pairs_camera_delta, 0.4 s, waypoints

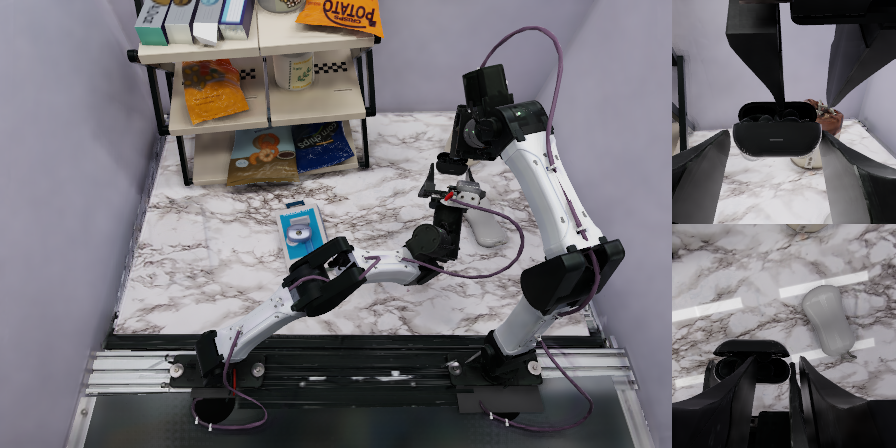R 282 -156 886, 12 -16 98, 99 11 -11, 34. L 252 -117 905, 16 -98 11, 98 14 -11, 69. Camera 959, 1 -50 -86

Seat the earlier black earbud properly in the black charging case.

R: position x=+0 y=+1 z=-3 rotation rx=+2.3 ry=-0.8 rz=+2.2 grip=-1 | L: position x=+1 y=+0 z=+5 rotation rx=-0.1 ry=-1.9 rz=+1.0 grip=-41
